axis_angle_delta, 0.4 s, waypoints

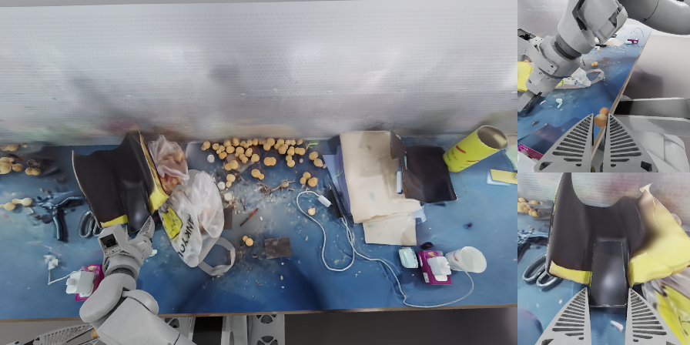R 359 215 32, 67 26 -69, 36 -93 0, 66. L 78 236 121, 33 -75 -57, -91 -40 0, 21. Base. Camera 174 -167 786, 43 -2 -90, -4 -100 0

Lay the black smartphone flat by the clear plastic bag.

right position: -5.7 -2.6 3.2; rotation: -0.13 0.19 0.97 7.7; gripper: 2.5
left position: 0.0 0.0 0.0; rotation: 0.57 0.65 -0.50 0.1; gripper: 2.0
base: 0.0 0.0 0.0
